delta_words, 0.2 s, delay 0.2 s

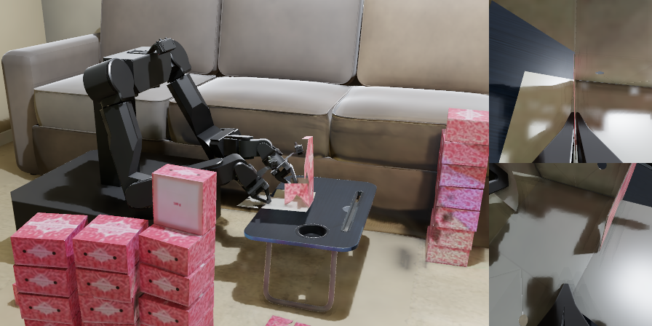R 76 738 1666, 59 79 18, 30 -1 -95, 0. L 176 733 1782, 64 72 -25, -11 -23 -97, 2. Camera 1029, 0 34 94, 100 0 0

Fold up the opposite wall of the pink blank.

R right 9 up 29 away 7 ccw 1 tipright 4 L right 1 away 17 tipnear 13 tipleft 1 close 2
